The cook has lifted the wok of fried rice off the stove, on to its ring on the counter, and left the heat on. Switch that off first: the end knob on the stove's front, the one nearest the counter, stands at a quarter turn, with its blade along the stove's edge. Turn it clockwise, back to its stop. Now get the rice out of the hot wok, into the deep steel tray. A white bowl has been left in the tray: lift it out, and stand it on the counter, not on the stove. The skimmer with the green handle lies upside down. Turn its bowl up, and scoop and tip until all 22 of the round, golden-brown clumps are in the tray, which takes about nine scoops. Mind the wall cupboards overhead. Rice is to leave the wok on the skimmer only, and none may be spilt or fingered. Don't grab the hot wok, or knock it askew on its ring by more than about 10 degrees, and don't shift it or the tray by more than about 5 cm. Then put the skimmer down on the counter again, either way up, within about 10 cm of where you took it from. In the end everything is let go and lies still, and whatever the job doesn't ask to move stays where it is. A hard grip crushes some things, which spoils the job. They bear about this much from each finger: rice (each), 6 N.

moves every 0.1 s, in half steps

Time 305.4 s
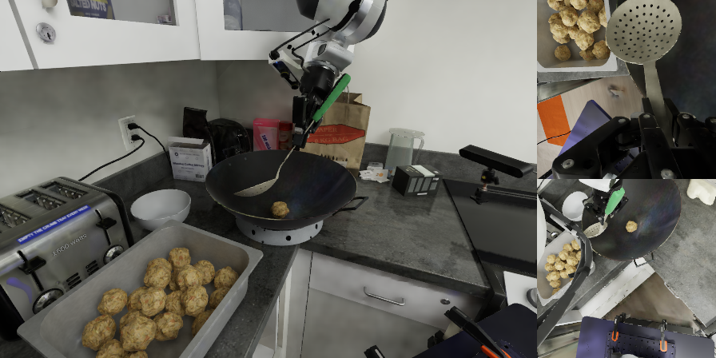C527 R519555394473587459549550572017e578458316

R562532581535480473490
R562534581535480473490
R560538578534478470490
R561544576532478470490
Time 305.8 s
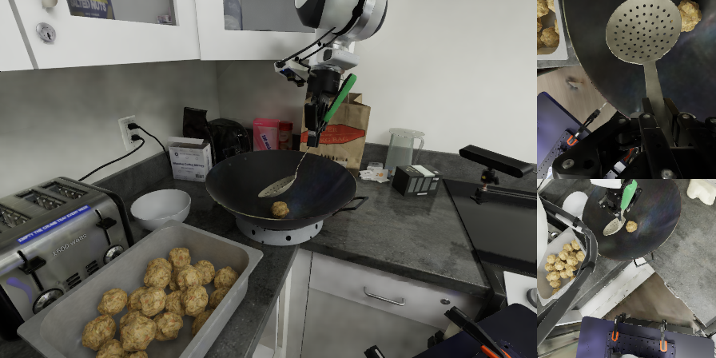C527 R529559404487595472548531582017e578458316

R561548574532476468490
R559556574530476469490
R558562573530476469490
R548560564525478472490
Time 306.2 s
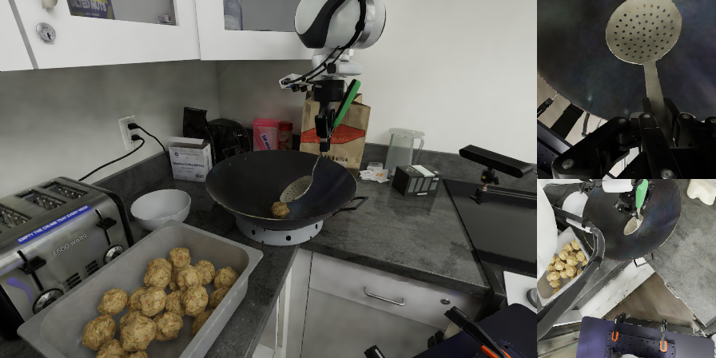C527 R539566413503599486543511590017e577459316

R535560552519482478490
R521560542515486484490
R509562534512490489490
R503566526509494490490
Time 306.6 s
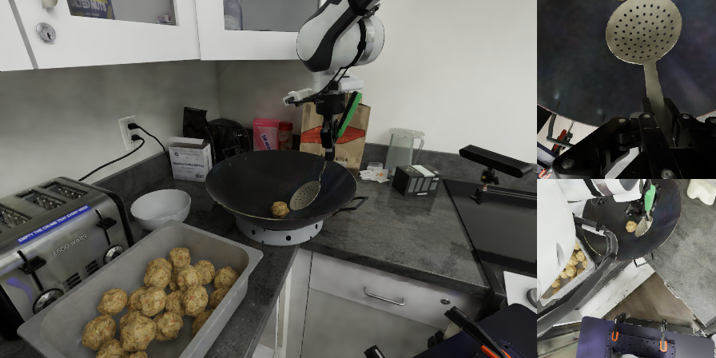C527 R543572417509599492539504592017e577460318

R492554521506496493490
R484540518503498497490
R478528518502498501490
R476520518501498502490
